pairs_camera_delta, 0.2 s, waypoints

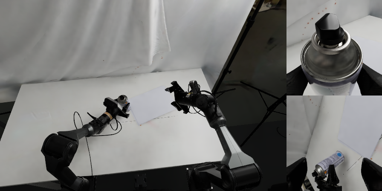R 138 3 815, -46 -9 88, 42 85 31, 74. L -117 40 962, 50 -51 70, 85 44 -28, 60. Camera 975, -2 -56 -83

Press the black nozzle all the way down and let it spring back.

R: position x=-1 y=-4 z=-7 rotation rx=+1.0 ry=-0.1 rz=+0.1 grip=+25 | L: position x=-7 y=+24 z=+25 rotation rx=-4.5 ry=-1.6 rz=-0.1 grip=-41
